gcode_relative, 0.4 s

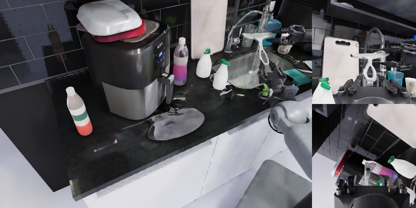R 517 -152 437, 80 59 -6, 25 -41 -88, 59. L 471 -18 387, 62 -77 12, -78 -62 8, 32. Camera 293 816 842, 51 -53 -68, -73 -68 -2

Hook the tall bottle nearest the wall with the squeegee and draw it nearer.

T1 G91 G1 X-21.6 Y-14.7 Z0.9 A-0.2 B0.3 C-0.1 S89.1
T2 G91 G1 X1.7 Y7.9 Z-0.7 A0.5 B0.4 C2.3 S0.0
